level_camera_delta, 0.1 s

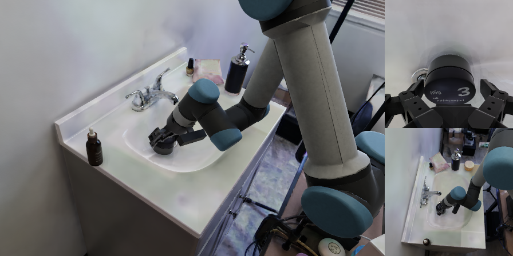R -8 693 678, -35 92 20, -79 -17 -59, 85. Camera 603, 9 67 73, 99 -13 0

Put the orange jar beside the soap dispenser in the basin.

R508484496500500500501
